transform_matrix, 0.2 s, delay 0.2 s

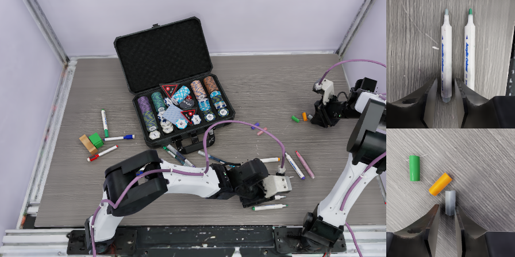R 416 -406 19, 48 51 -72, 71 -70 -3, 21. L 129 -172 18, 5 -68 -73, -100 -7 0, 22. Camera -159 8 951, 50 2 -86, -1 -100 -3
right matrix: 0.519 0.710 0.476 0.416 0.497 -0.704 0.508 -0.406 0.695 -0.027 -0.718 0.019; gripper: 0.021
left matrix: 0.054 -0.997 0.051 0.129 -0.728 -0.074 -0.682 -0.172 0.684 0.000 -0.730 0.018; gripper: 0.022

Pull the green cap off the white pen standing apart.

right matrix: 0.567 0.648 0.508 0.405 0.428 -0.759 0.491 -0.388 0.704 -0.061 -0.708 0.102; gripper: 0.020
left matrix: 0.084 -0.992 0.094 0.138 -0.701 -0.125 -0.702 -0.158 0.709 -0.007 -0.705 0.108; gripper: 0.021
